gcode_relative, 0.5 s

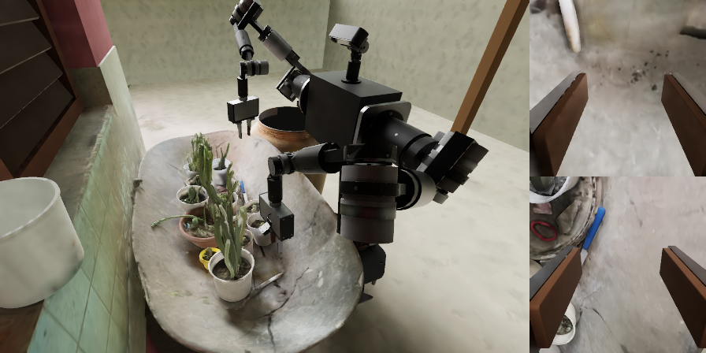R 335 -276 260, 1 0 -100, -94 -35 -1, 42. L 394 277 119, -2 8 -100, 12 -99 -8, 38. Camera 630 815 791, -28 -78 -56, -94 34 0

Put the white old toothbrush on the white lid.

T1 G91 G1 X0.0 Y0.0 Z0.0 A0.0 B0.0 C0.0 S40.6
T2 G91 G1 X16.2 Y46.3 Z-29.8 A0.0 B-0.6 C6.6 S26.1
